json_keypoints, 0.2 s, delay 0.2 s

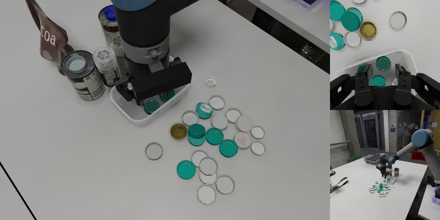R 648 73 82, 0 0 -100, 94 -34 0, 44. Camera 808 298 547, -30 -34 -89, -74 67 -1
{"arm": {"points": [648.3, 72.9, 201.9, 618.4, 84.0, 81.9, 678.5, 62.6, 81.9]}}

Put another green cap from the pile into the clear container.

{"arm": {"points": [665.4, 150.4, 217.2, 647.1, 180.4, 97.1, 685.1, 120.6, 97.3]}}
